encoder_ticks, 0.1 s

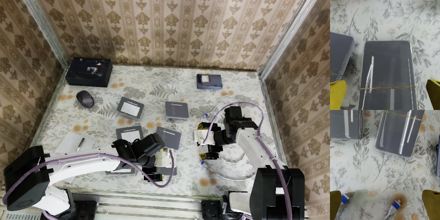R joints -3 78 46 -46 -36 -95, 248 -212 101, 16 58 -80, 97 5 23, 93. L joints -65 93 57 -24 5 27, 165 -45 88, 14 -47 -87, -99 -3 -15, 92. Camera -83 -50 884, 53 -1 -85, 0 -100 1
2019,2940,2569,1520,1643,971,93,1305,3106,2697,1770,2108,2359,92

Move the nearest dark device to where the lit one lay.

2026,2946,2579,1476,1640,966,93,1290,3128,2714,1809,2070,2353,93
